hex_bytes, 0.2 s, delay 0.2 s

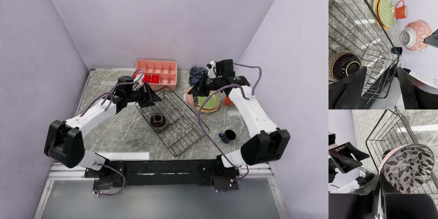R 146 589 462, -64 62 46, 70 72 0, 4. L -32 646 441, 79 45 42, 55 -83 -14, 67. Camera 857, 2 86 51, 100 -2 0

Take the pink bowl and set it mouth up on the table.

8209197CE70E80A7B4FFF7C47F08268B87C18BD358
